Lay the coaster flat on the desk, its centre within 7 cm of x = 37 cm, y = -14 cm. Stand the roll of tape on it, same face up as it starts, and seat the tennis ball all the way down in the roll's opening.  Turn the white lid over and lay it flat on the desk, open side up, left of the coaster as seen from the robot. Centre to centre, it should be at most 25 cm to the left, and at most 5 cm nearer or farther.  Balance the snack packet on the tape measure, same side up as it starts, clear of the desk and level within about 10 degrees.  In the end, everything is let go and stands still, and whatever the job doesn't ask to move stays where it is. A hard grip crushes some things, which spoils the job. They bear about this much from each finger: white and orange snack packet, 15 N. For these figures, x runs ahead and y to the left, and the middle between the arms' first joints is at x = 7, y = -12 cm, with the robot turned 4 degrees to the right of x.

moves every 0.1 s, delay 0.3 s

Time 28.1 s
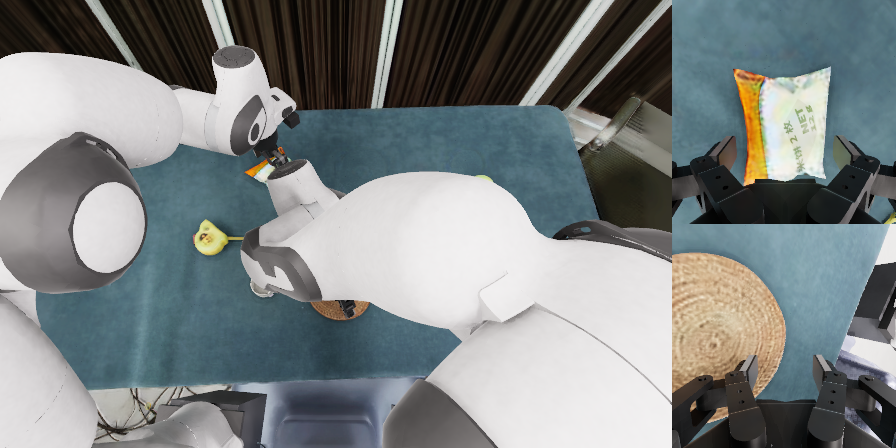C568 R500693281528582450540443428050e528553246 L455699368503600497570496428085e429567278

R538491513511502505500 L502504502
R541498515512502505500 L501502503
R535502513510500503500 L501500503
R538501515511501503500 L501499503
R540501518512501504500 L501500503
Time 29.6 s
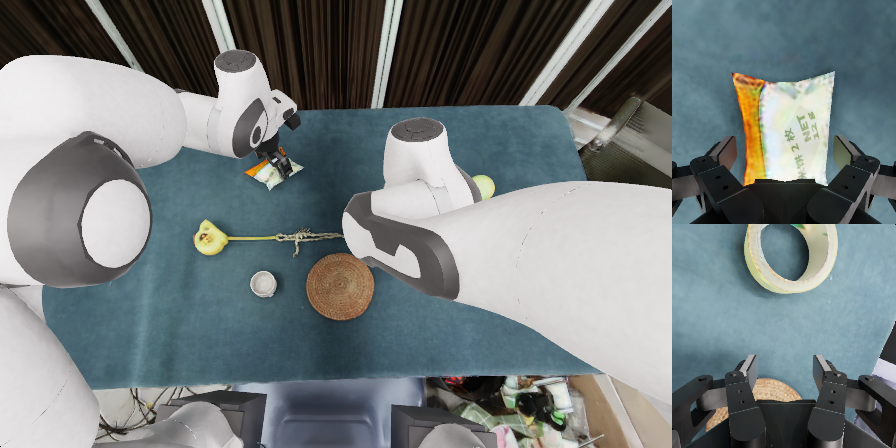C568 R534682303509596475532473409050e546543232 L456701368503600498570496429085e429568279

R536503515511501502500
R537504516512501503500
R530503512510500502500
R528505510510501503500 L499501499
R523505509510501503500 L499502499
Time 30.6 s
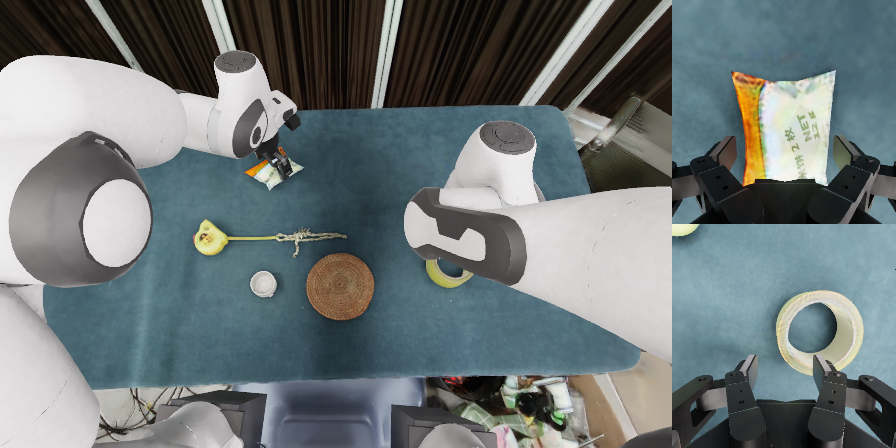C568 R554684315502600495526495404050e551542232 L456702368503600497570496429085e429568279

R504506500 L500501500
R502506499 L500501500
R502506499 L500502500
R502506499 L500502501
R502506499 L500502501
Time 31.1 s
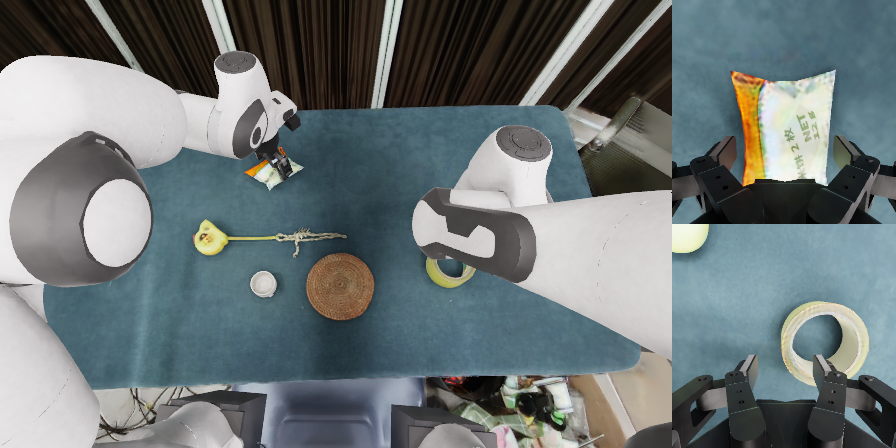C568 R557684317501600498525498403050e552542232 L456702368503600497570496429085e429568279

R501505499 L500502501
R500503500
hold
L500501501
L500502501
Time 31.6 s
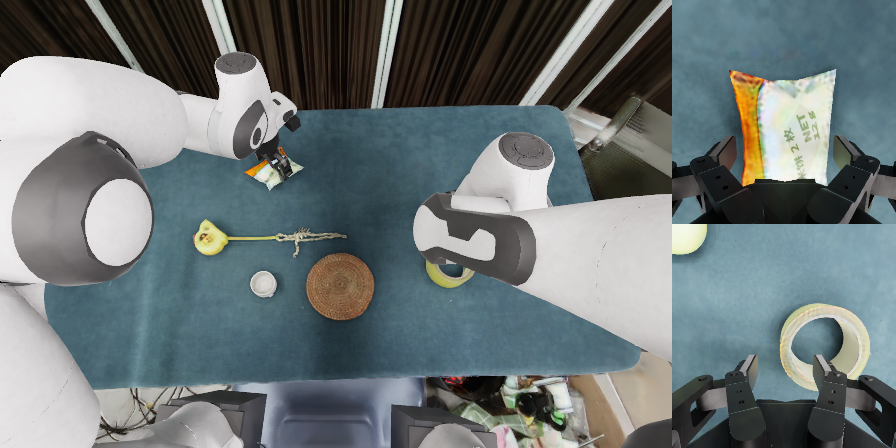C568 R557685316500600500525500403050e552543233 L456702368503600497570495429085e429569279

L500502501
L500502501
L500502501
L500502501
hold
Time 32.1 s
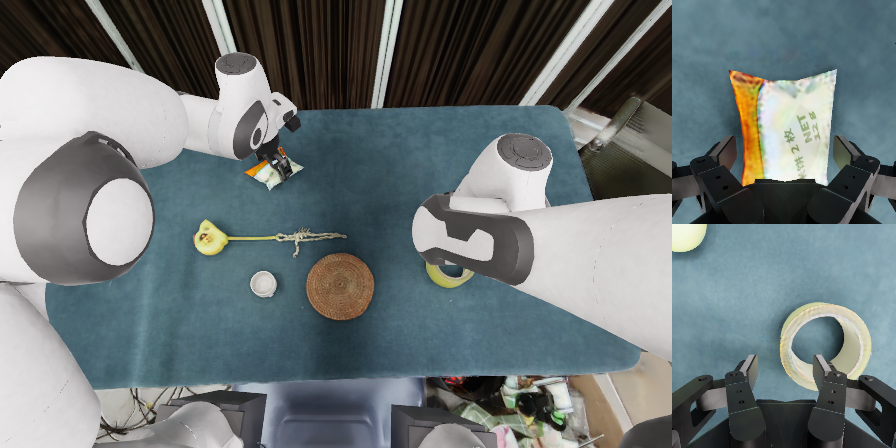C568 R557686316500600500525500403050e552543233 L456703368503600497570495429085e429569280

hold
L500501500
L500501500
hold
L500502500
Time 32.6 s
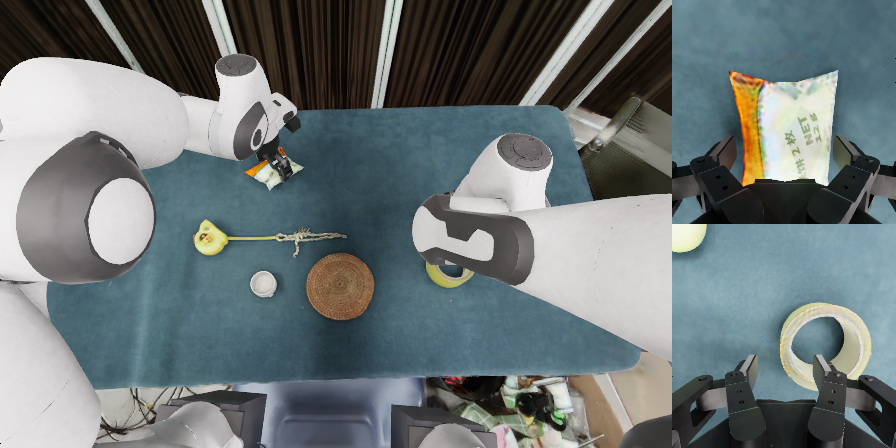C568 R557686316500600500525500403050e552543233 L456704368503600497571496429085e429569280

hold
L500503500
L500503500
L500504500
L500504500
L499504500
L499505500
L499505500
L500506500
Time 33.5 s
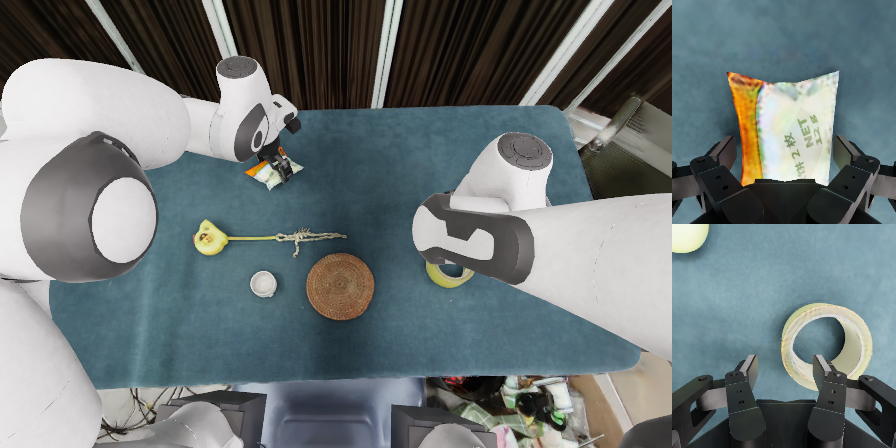C568 R557685316500600500525500403050e552543233 L456704368503600497570496429085e429570280

L500505500
L500504500
L500503500
L500503500
L500502500
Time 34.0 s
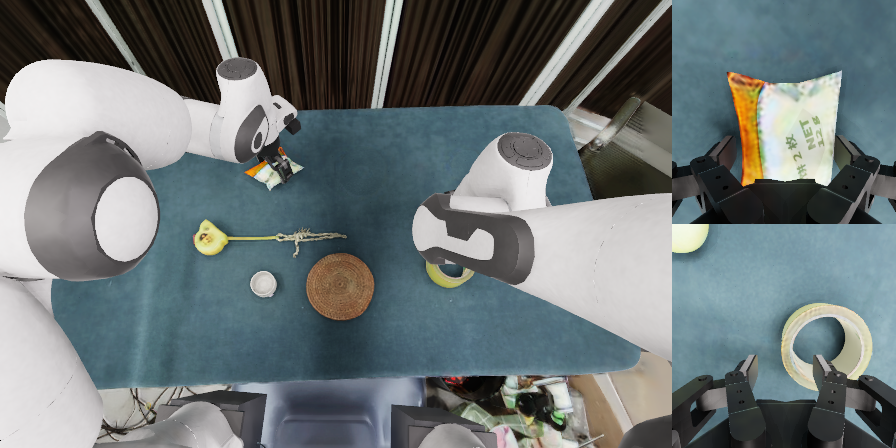C568 R557685316500600500525500403050e552543233 L456705368503600497571496429085e429570281

hold
hold
hold
hold
R501505500 L499490499
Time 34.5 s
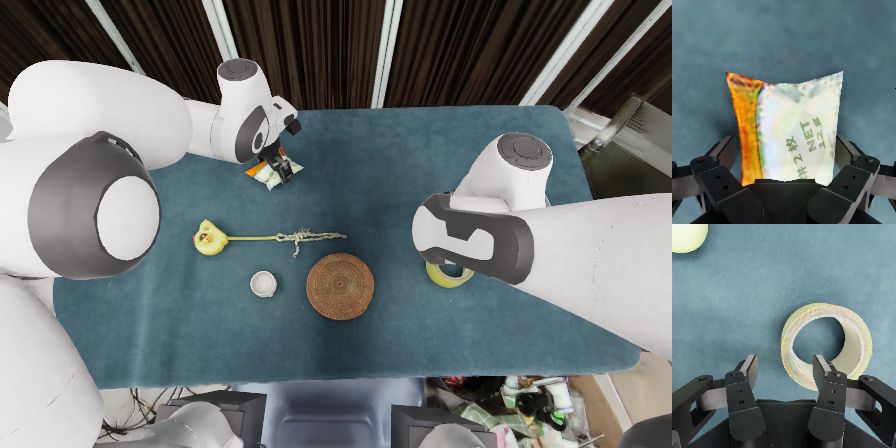C568 R557686316500600500525500403050e552543233 L456706368504600497571496429085e430571281

R502511499 L499479499501500502500
R502514500 L496465496
R502516501 L493452491502500503500
R502514503 L490447486502500504500
R502515504 L486450477501493504500
R501515504 L483457468500486503500
R501516504 L481468463499478502500
R500517503 L480476461498474501500
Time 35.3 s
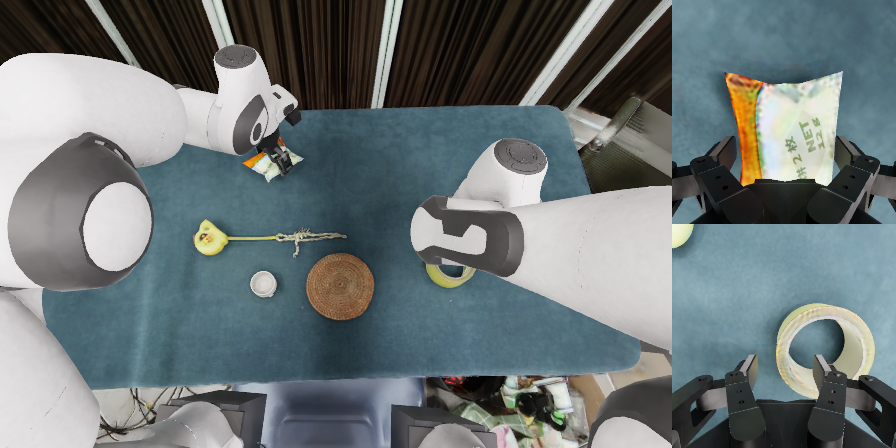C568 R557690315500600498525498403050e551544237 L456697370502600500570499429085e430567277

R500517503 L481482459498471500500
R499517503 L481486459499471500500
R499512504 L481488458499470499500
R499507504 L481489457500470499500
R499503504 L480489456500470499500
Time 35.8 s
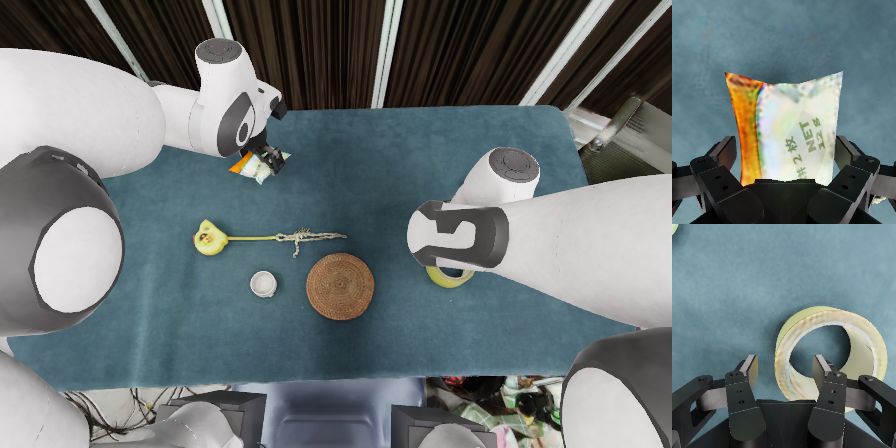C568 R558696315500600498525498403050e550546242 L449689363499600500586501449085e430558269

R500500504 L479489456501470499500
R500499504 L480489456501470499500
R500499502 L480489456501470499500
L481489455501470499500
L481489455501470498500
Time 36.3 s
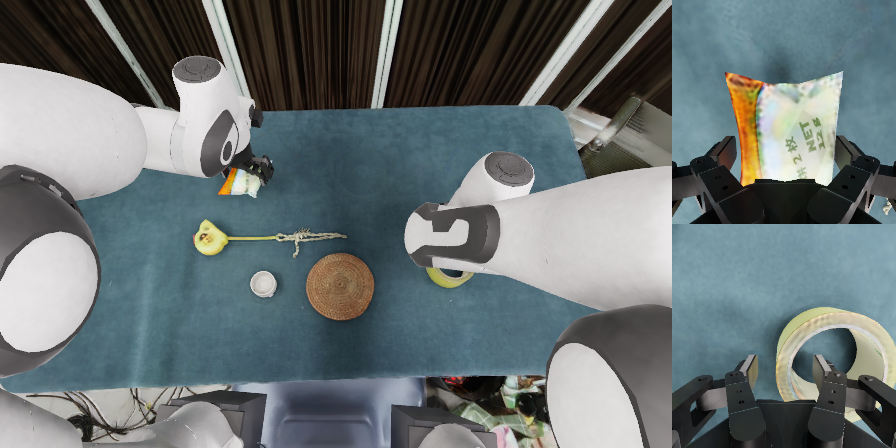C568 R558698316500600499525499403050e550547244 L442689352499600500598501482085e430553262

L481490455501470498500
R499501498 L481490456501470498500
R500501498 L481490456501470499500
R500501498 L482490456501469499500
R500500498 L482491456501469498500
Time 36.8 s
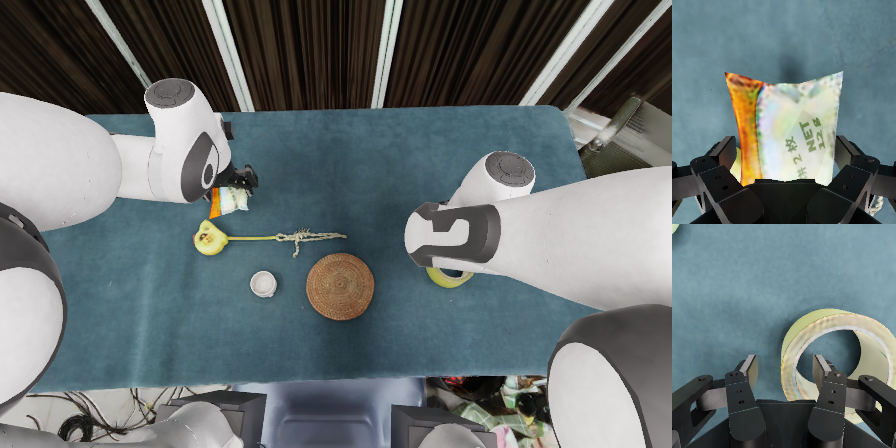C568 R558698317500600500525500403050e550547244 L434689341499600500598501517085e429548255

L482491455501470498500
L484494458501472498500
L486496461501473498500
L491502468501479498500
L494507474501484498500
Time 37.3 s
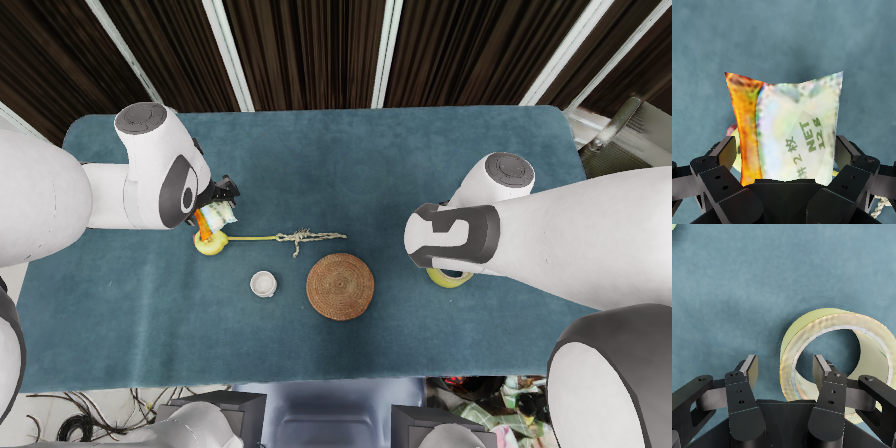C568 R558698316500600500525500403050e550548244 L425688328498600499585502553085e427545247

L497512480501490499500
L499516485501493499500
L500517489500495499500
L500517491500496499500
L500516493499496499500
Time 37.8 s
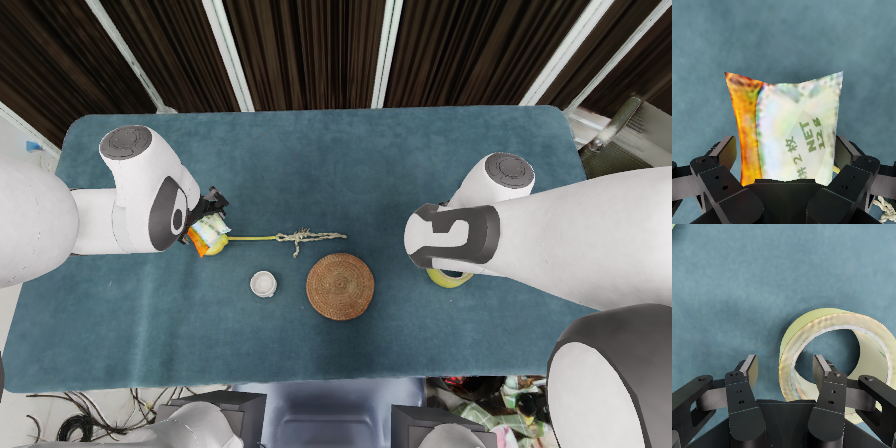C568 R558698316500600500525500403050e550548244 L422691322499600500575501566085e427544245

L500515493499496499500
L500512493497496501500
L500509494495496504500
L499507496492496507500
L499507496490497510500
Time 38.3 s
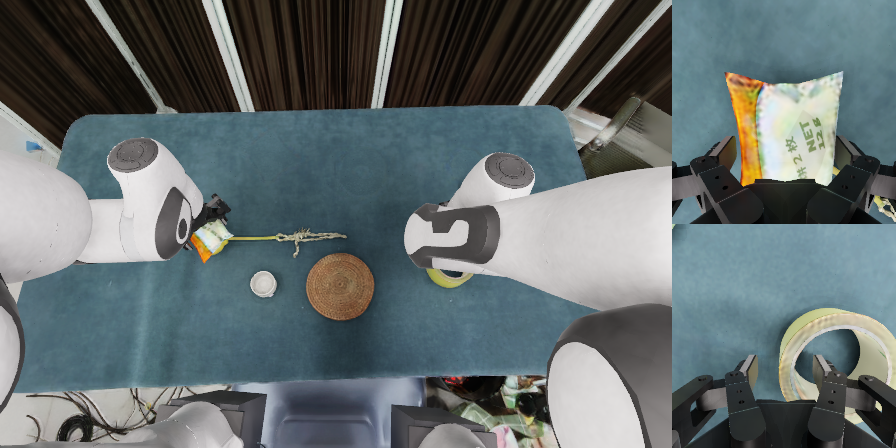C568 R558698316500600500525500403050e550548244 L422696321499600500575501566085e427545249

L498508495488497512500
L497509495487497512500
L496510495487497513500
L495510495487498513500
L496509496490498510500
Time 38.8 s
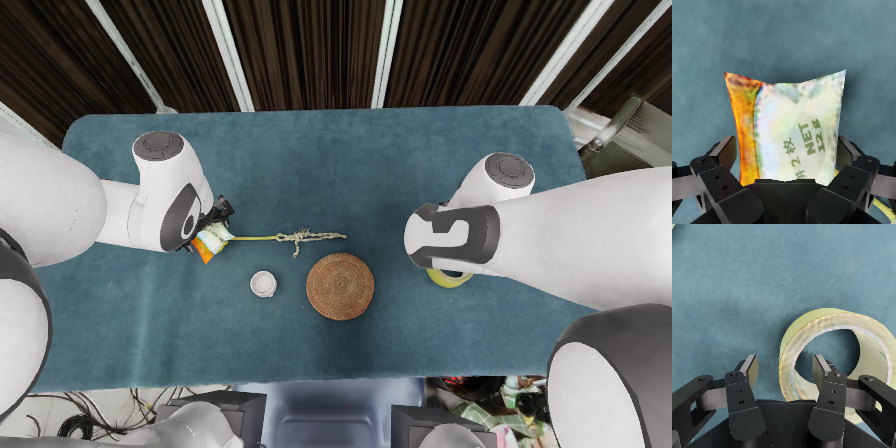C568 R558698316500600500525500403050e550548244 L422698320487599489573516567085e429547253

L496506496494498507500
L496504496496498504500
L495501495498498502500
L495498495498498502500
L495498495499498502500
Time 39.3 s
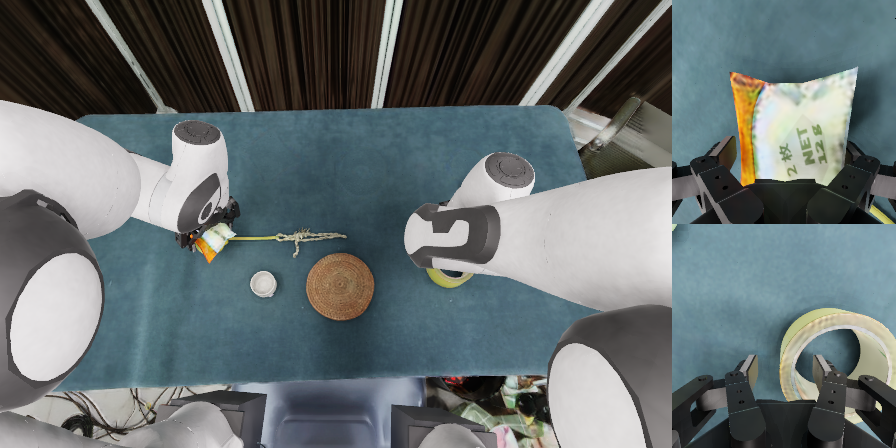C568 R558698316500600500525500403050e550547244 L422701320478595479570530564085e433550258

L497498496
L499498497
L500498497
L500498498
L501498499
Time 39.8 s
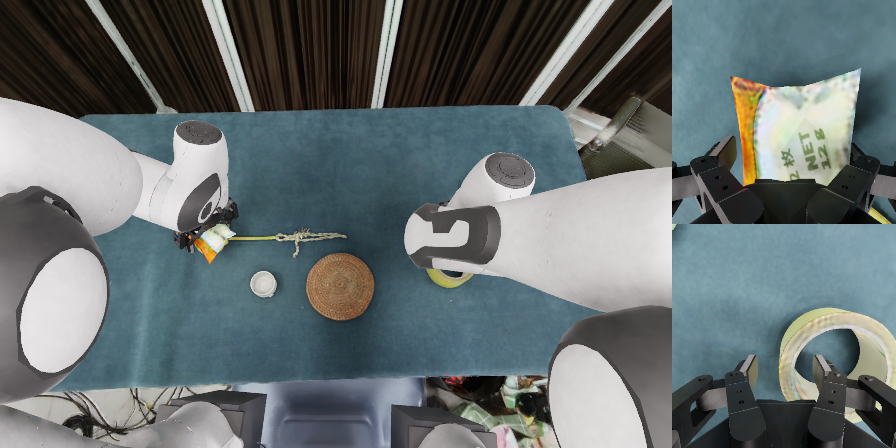C568 R558698316500600500525500403050e550547244 L421701319476595478569532565085e433551259

L501498499
L501498499
L501498499
L501498499
L501498499
L501498499
L501498498
L501499498
L500500498
L500500498
hold
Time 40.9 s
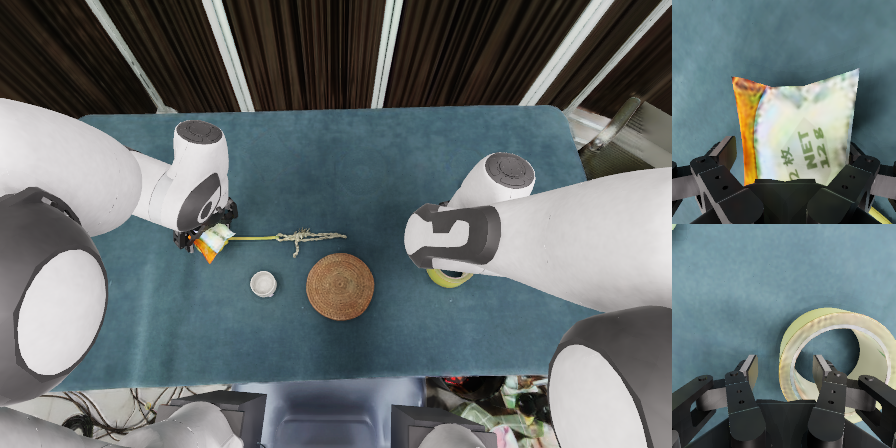C568 R558698316500600500525500403050e550547244 L421701319476595478568533565085e433551258

hold
hold
hold
hold
R500500500500500500460 L501498501
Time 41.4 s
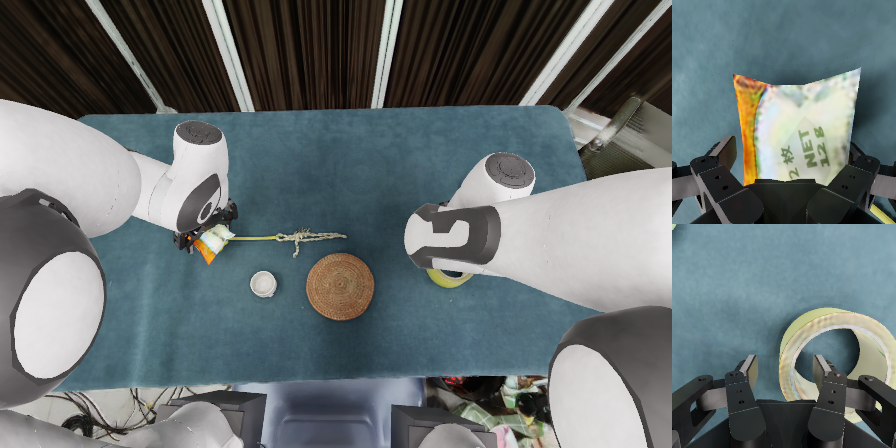C568 R558698316500600500525500403050e550547244 L421701318476594478568533565085e433550258

R500500500500500500460 L502495502
R500500500500500500460 L502492502
R500500500500500500466 L503490502
R500500500500500500482 L504489502
R500501500500500500486 L504488503
R500492500500500500486 L505486504
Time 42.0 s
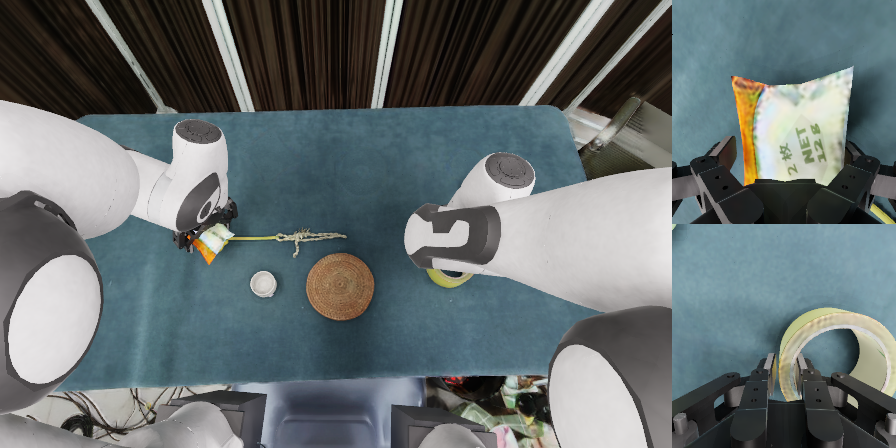C568 R558698316500600500525500403016e550547244 L421700319476595478568532565085e433550257

R500483500500500500486 L506483504
R495469499 L506478506500500499500
R489457498 L505474508500500498500
R470458494 L501468511504500494500
R452464490 L496465513507500490500
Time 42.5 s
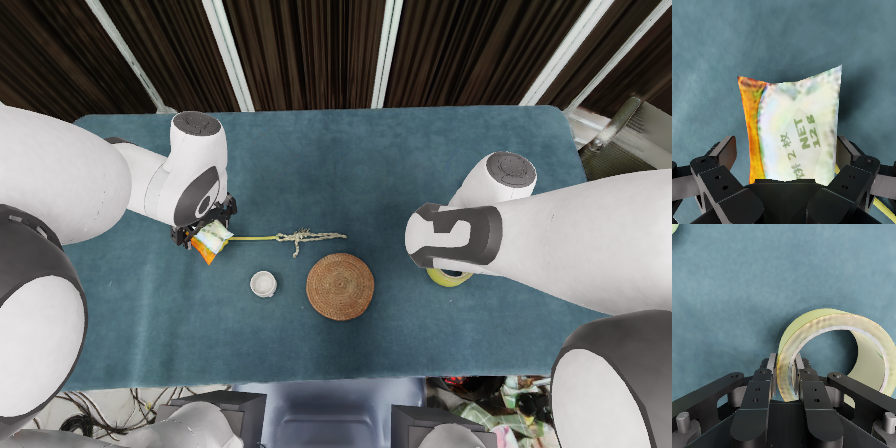C568 R558696316500600500526500403014e550547242 L422695319476595478568533565085e432548253

R437478485 L491463512509500487500
R429489482 L485463510510500485500
R427497482 L484466507510501485500
R429500484 L485470507511501486500
R430500487 L489476506510501488500
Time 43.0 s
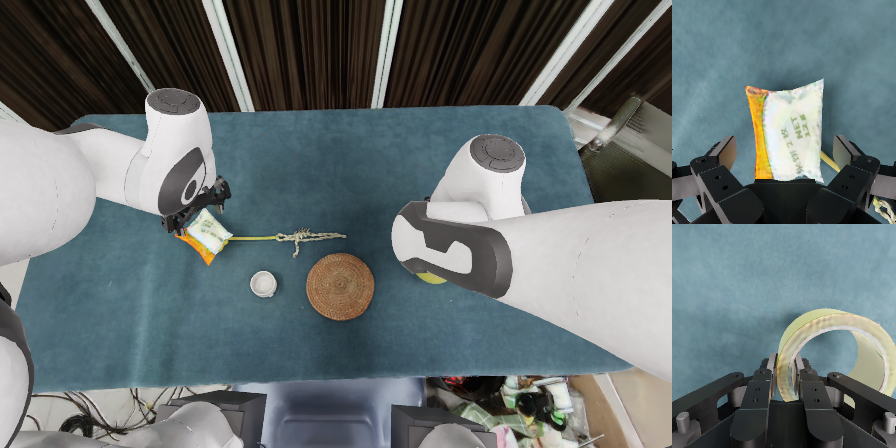C568 R544684315499600501525501403014e550542231 L421683324481597485570524568085e429544245

R431499488 L492481506509501489500
R432499490 L495486505507501491500
R432499493 L496490505505502493500
R440506497 L498495504504502495500
R448514500 L499498504503501496500
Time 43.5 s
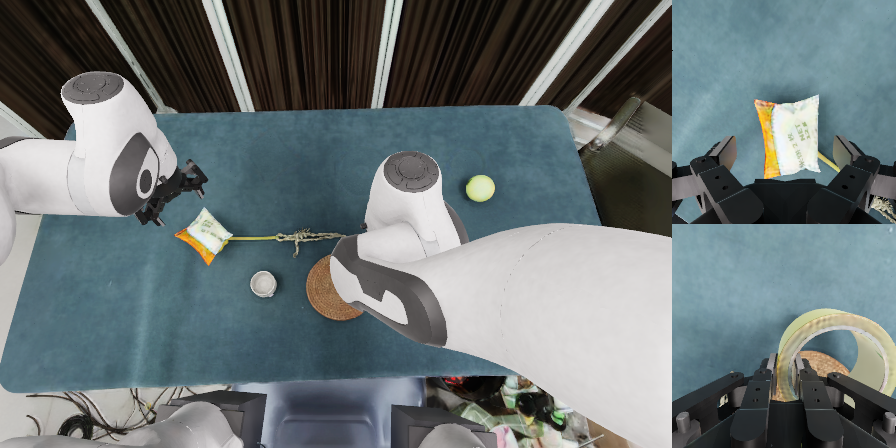C568 R516684307499600500526500403014e544542228 L415672326494600496571507570085e425540233

R467524505 L500501503502501496500
R482531508 L500501503502501496500
R491532512 L500501503502501496500
R494529513 L499501503502501497500
R494523513 L498501503
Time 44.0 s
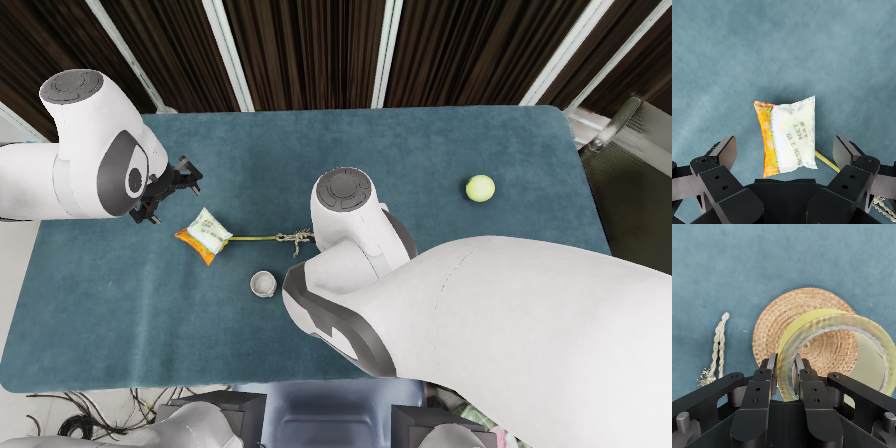C568 R497685302500600500526500403014e539543229 L415670326497600498571503570085e424540230

R495518513 L498501502
R495513513
R495511513
R495510512
R495511512
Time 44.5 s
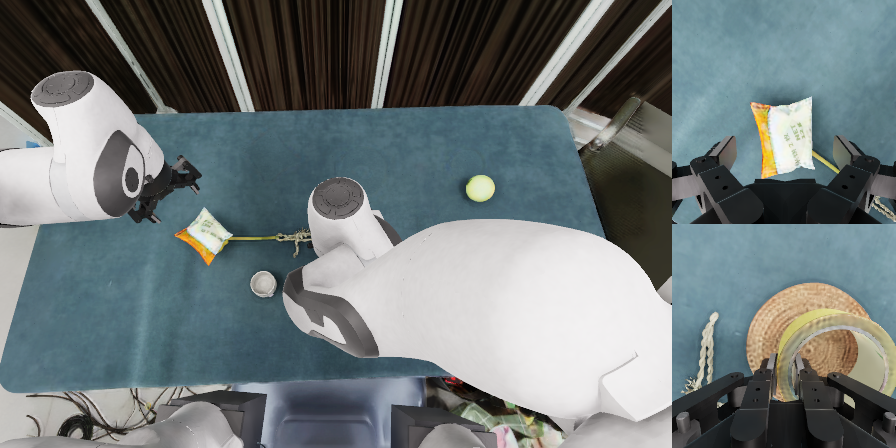C568 R496693302500600499526499403014e536545236 L414670327500600500572500569085e424540230

R495510512
R495509512
R495508512
R495507512
R496506510
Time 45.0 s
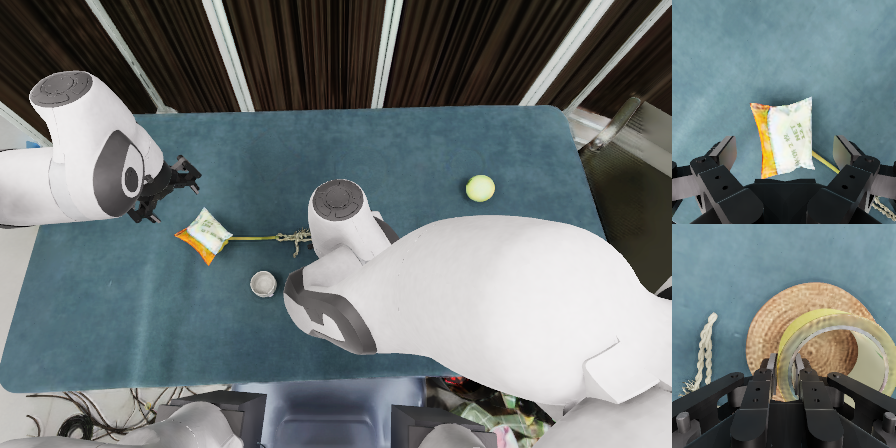C568 R496695302500600499526499403014e535546238 L414670327500600500572500569085e424540230

R498505507
R499503504
hold
hold
R500499498
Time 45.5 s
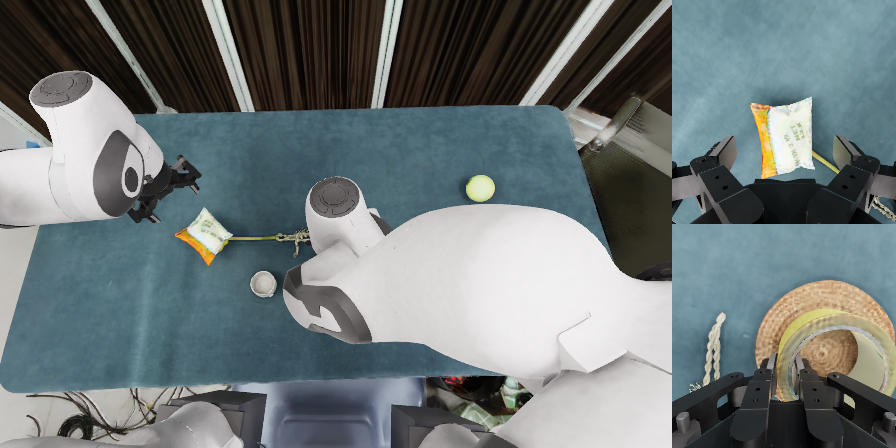C568 R495696305500600500525500403014e534548240 L414670327500600500572500569085e424540230

R500499498
R500499498
R500499498
R500499498
R500499498
R500499498
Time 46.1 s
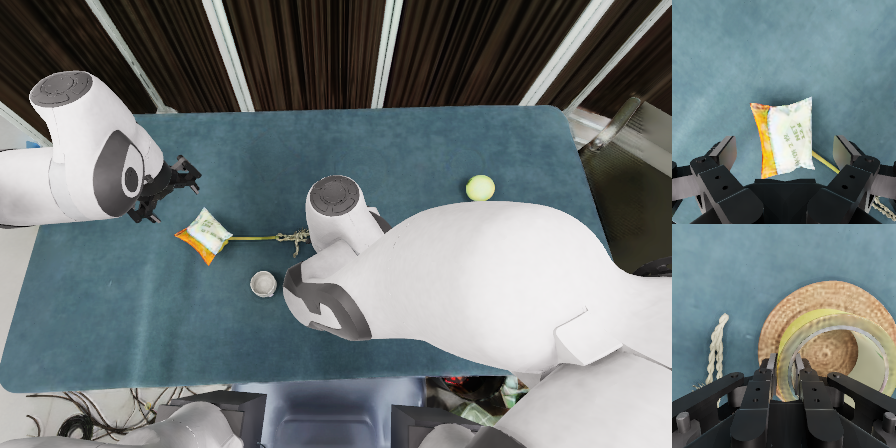C568 R495697305500600500525500403014e534548241 L414670327500600500572500569085e424540230

R500499498
R501499498
R501499498
R501499498
R501499498500500500540
R501499498500500500540
R501490498500500500540
R501481498500500500540
R504465500500500500540
R507452500499500500535
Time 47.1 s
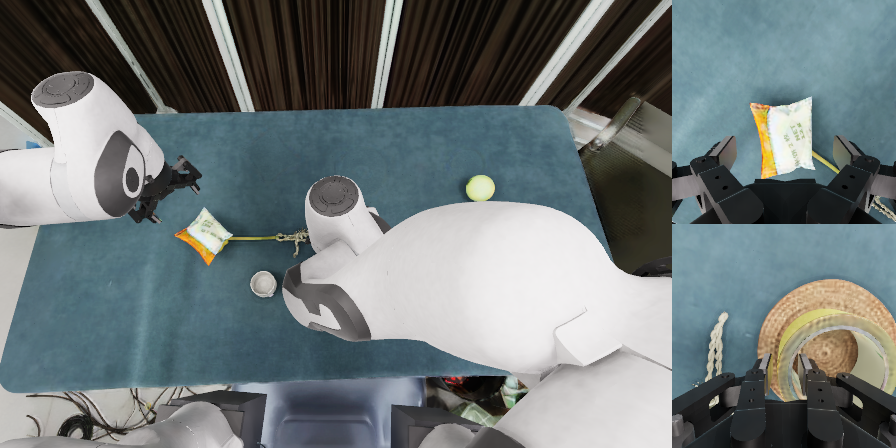C568 R495696305500600500525500403037e535547239 L414670327500600500572500569085e424540231

R525451509499505500523
R541456517499510501510
R557471525499514501500
R566485529498516501500
R568495530498516502500
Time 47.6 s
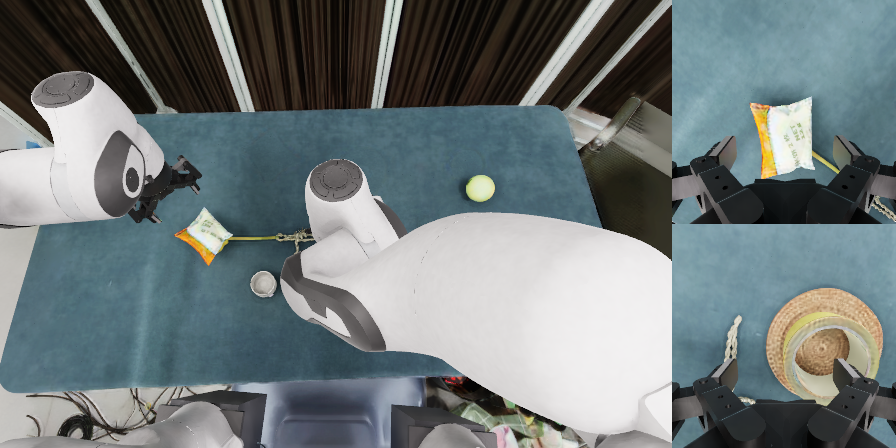C568 R498685308501600501523501403084e538544234 L414670327500600500572500569085e424540231

R566500531497516502500
R563500534497516502500
R560500537498515502500
R559501540498515502500
R559503542497515502500
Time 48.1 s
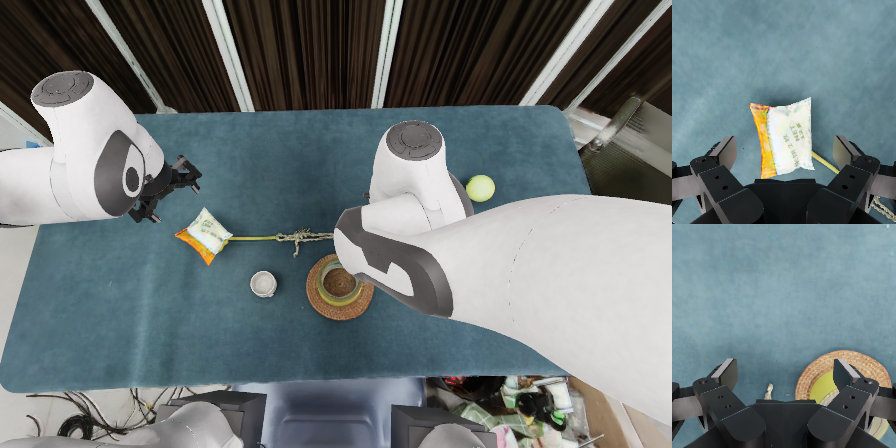C568 R524679319502600502501502400085e546542231 L414670327500600500572500569085e424540231

R560504543497515502500
R561505544497514503500
R561507545497514503500
R562508545498514502500
R558510543498514502500
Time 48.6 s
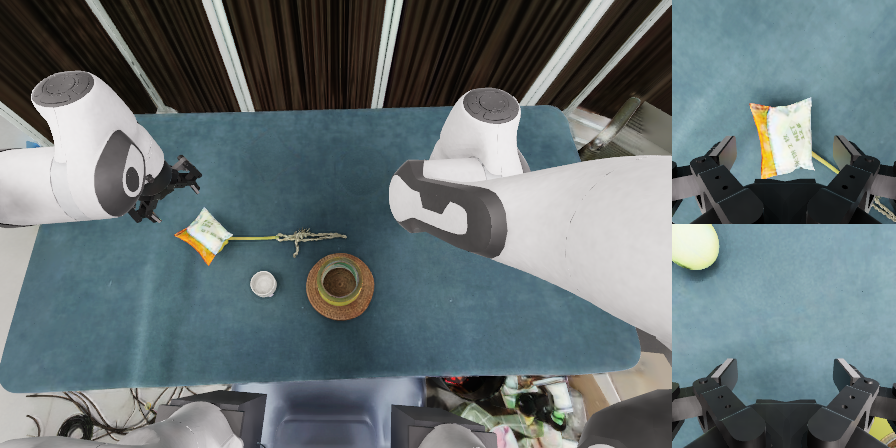C568 R549678331502600502479502402085e550544237 L414670327500600500572500569085e424540231

R555512542498513502500
R545514537498512503500
R538514533498511503500
R526513527498509503500
R518511522498507502500
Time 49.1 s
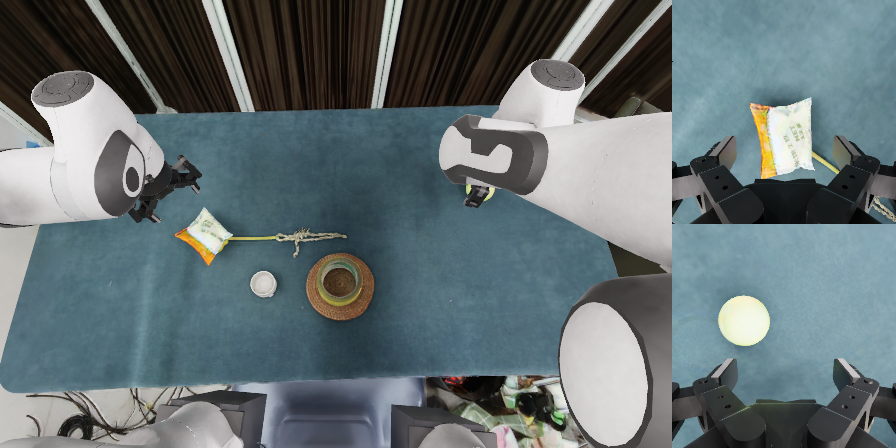C568 R573679344502600502459502409085e554550248 L414670327500600500572500569085e424540231

R508508516499504502500
R501505512499502502500
R498503509499501503500
R497501507499501503500
R497501507499501503500
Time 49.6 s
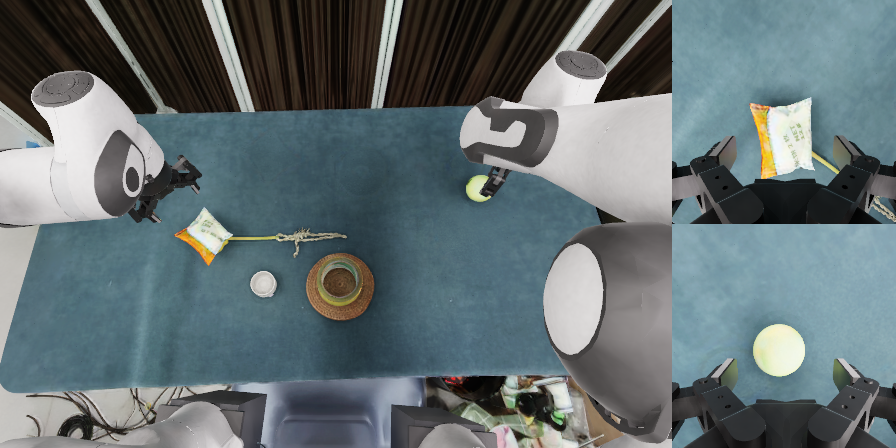C568 R584683351502600501451502413085e556555256 L414670327500600500572500569085e424540231

R497501506
R498502506
R500502505
R500502503
hold
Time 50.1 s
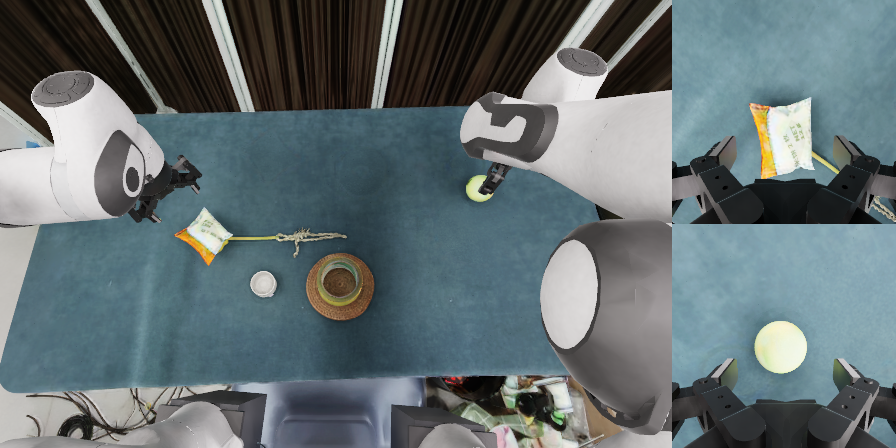C568 R583683352500600500449500414085e556555256 L414670327500600500572500569085e424540231

hold
hold
R499498499
R500499498
R500499498
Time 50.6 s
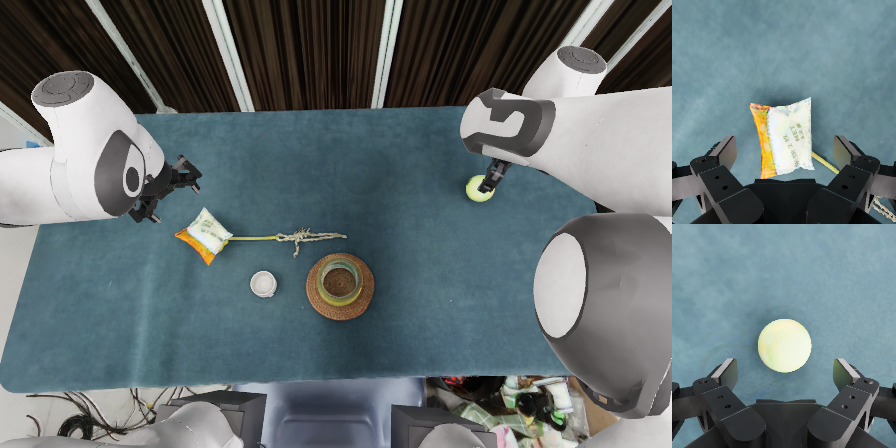C568 R583683353500600500450499414085e556557258 L414670327500600500572500569085e424540231

R500499498
R500499498
R500499498
R499499498
R500507499
R501514499
R501521499
R502527500
R503523501
R503522503
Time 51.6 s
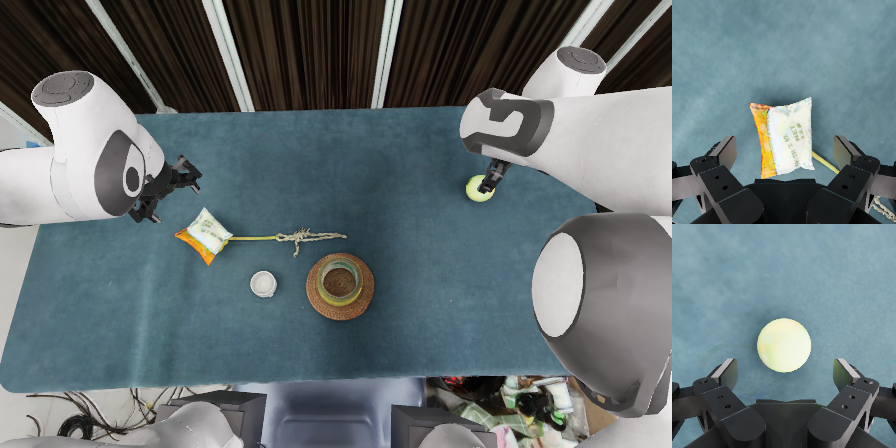C568 R583685353499600499450499413085e556557259 L414670327500600500572500569085e424540231

R502519504
R502517505
R501513505
R501513505
R501513506
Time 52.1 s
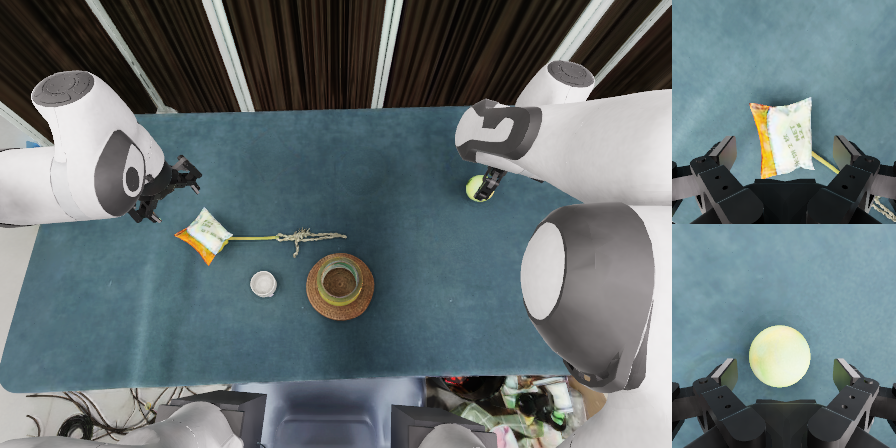C568 R583691352499600498450498414085e556559261 L414670327500600500572500569085e424540231

R501514506
R501515506
R501515506
R501512506
R501509506
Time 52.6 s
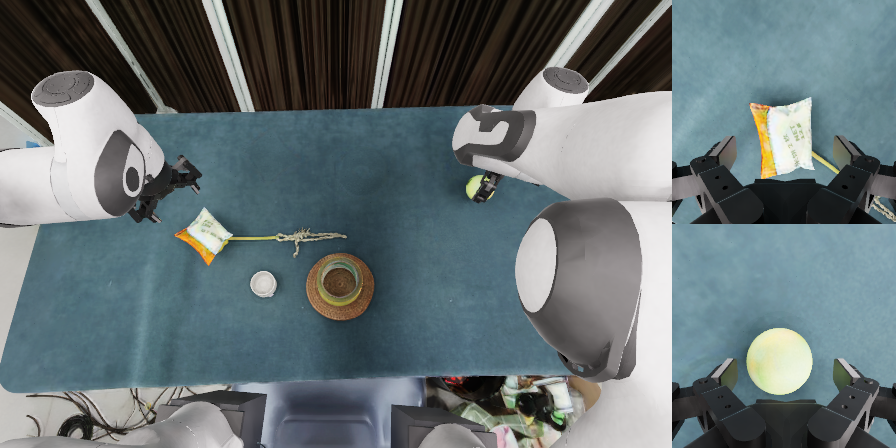C568 R583694352500600498450498414085e556561263 L414670327500600500572500569085e424540231

R501506506
R502505506
R502504505
R502504503
R501502502
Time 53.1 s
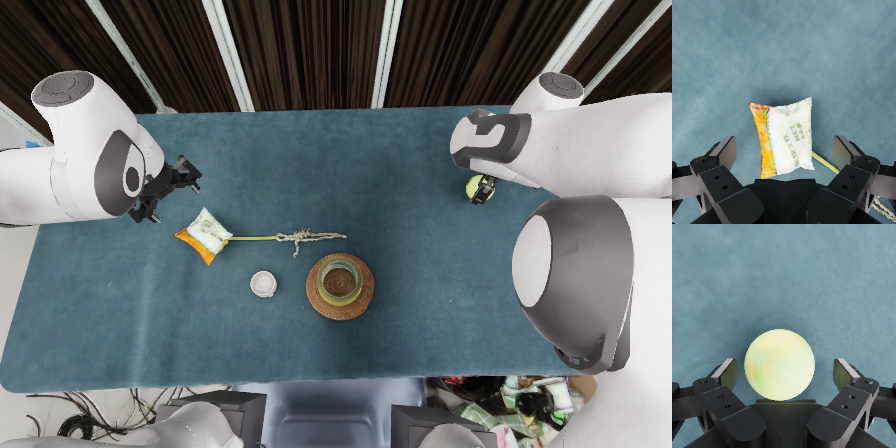C568 R583696352500600498450498413085e556562264 L414670327500600500572500569085e424540231

R500501502
R499500502
R499499502
hold
hold
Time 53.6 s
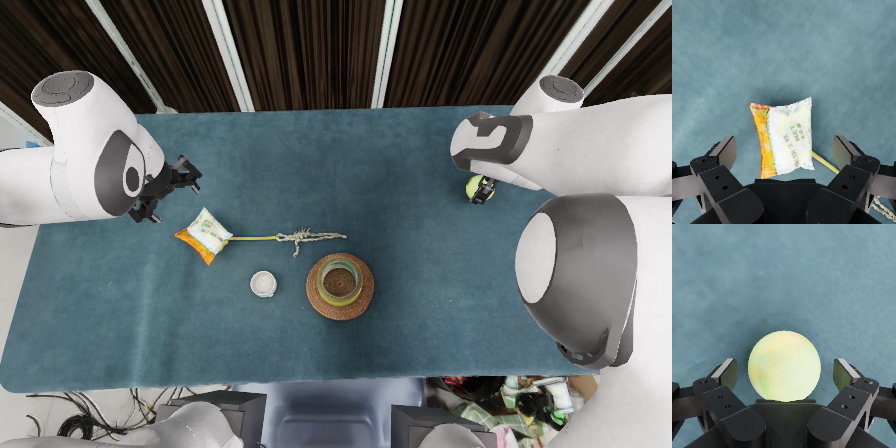C568 R584697353499600500450500414085e557562265 L414670327500600500572500569085e424540231

hold
hold
hold
R500500499500500500460
R500500499500500500460
R500500499500500500460
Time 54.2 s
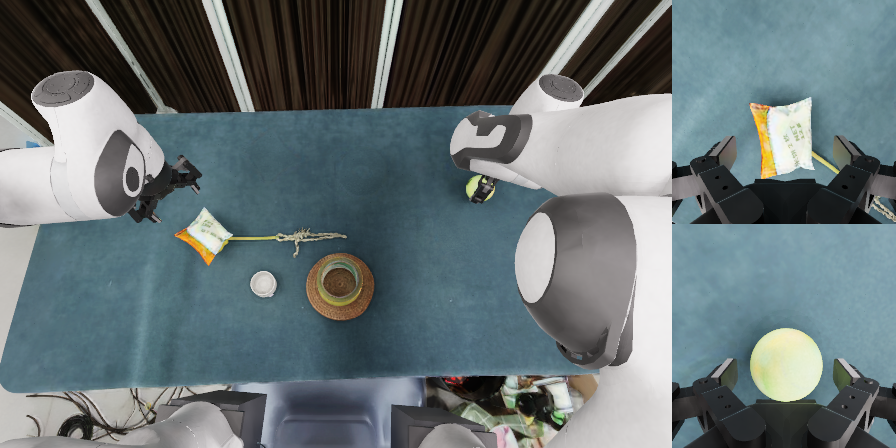C568 R583697353499600500450500413085e557563265 L414670327500600500572500569085e424540231

R500500499500500500460
R500500499500500500460
R500500499500500500460
R500500499500500500460
hold
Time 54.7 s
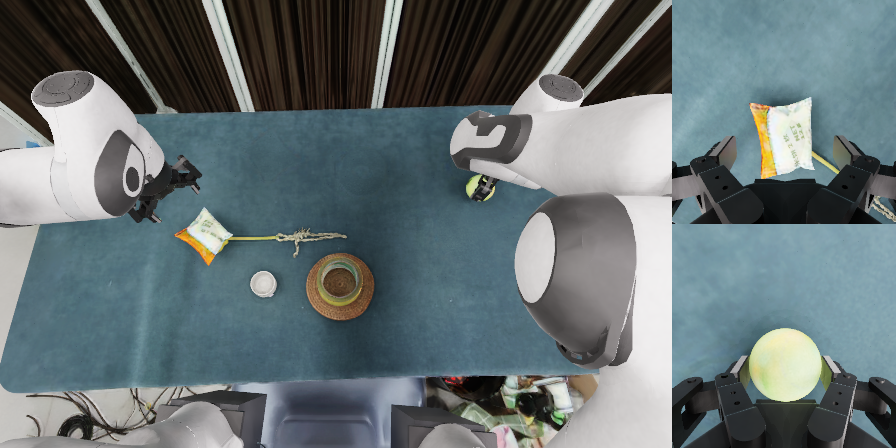C568 R583697353499600500450500413061e557562265 L414670327500600500572500569085e424540231

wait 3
R500491499
R500482499
R498467497
R496452496
R484440487
R474434478
R458446464
R447460452
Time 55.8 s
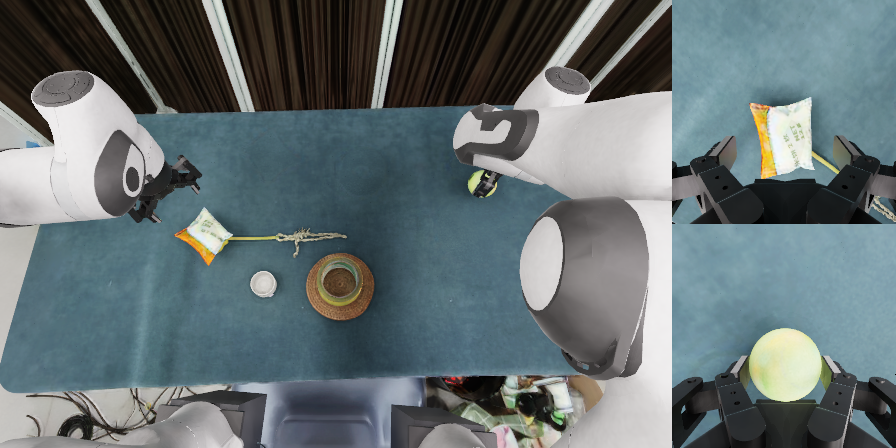C568 R583689354498600501450500413061e556559260 L414670327500600500572500569085e424540231

R440477443498501498490
R438488439498501498490
R439493441
R440494444
R442493446
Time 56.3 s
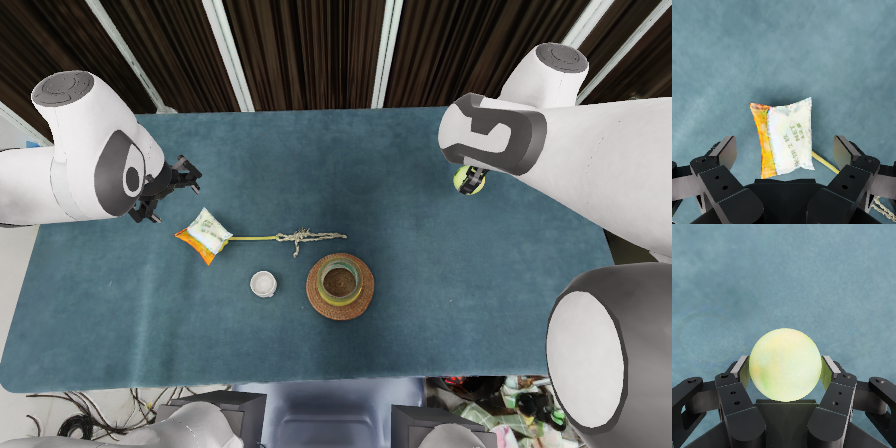C568 R566676345498600500450499413061e552549248 L414670327500600500572500569085e424540231

R442493448502500497490
R443492448502500498490
R443492449502500498490
R443492449502500498490
R444493450503501498490
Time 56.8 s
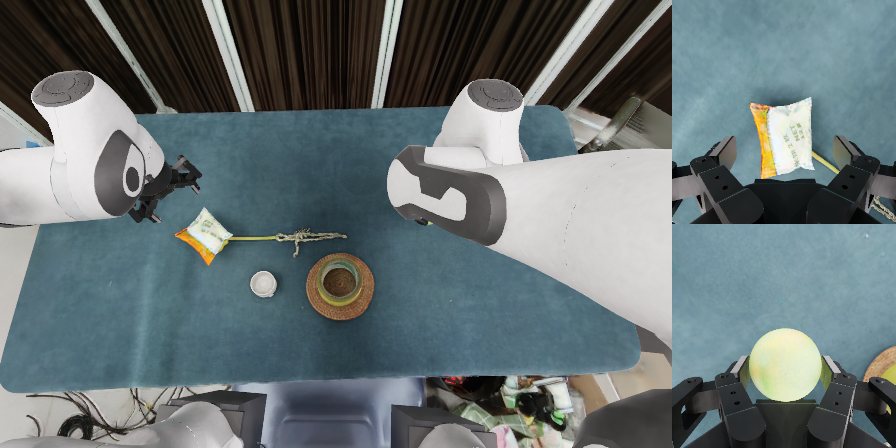C568 R542676328498600498450497413061e549544235 L414670327500600500572500569085e424540231

R444493451503501498490
R445494451503501498490
R447494453503500498490
R448494454503500498490
R458503461503500498490
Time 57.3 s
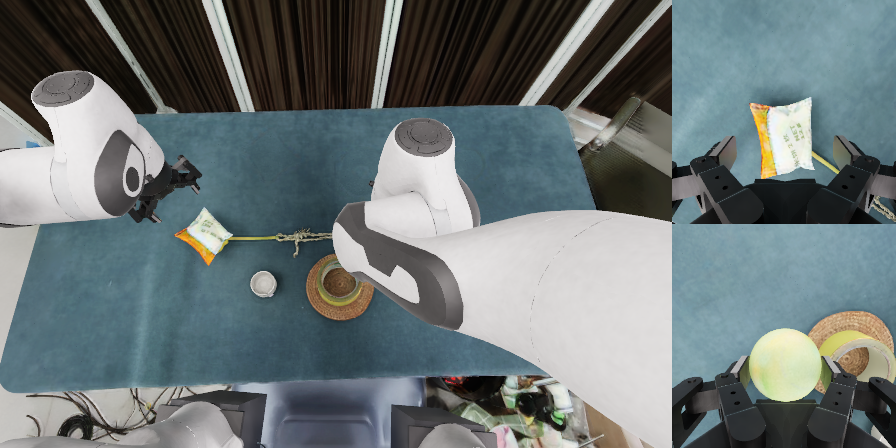C568 R515676309498600497450497413061e546541225 L414670327500600500572500569085e424540231

R466511468503501498490
R483520480503501499490
R495526490
R502526497
R504525499
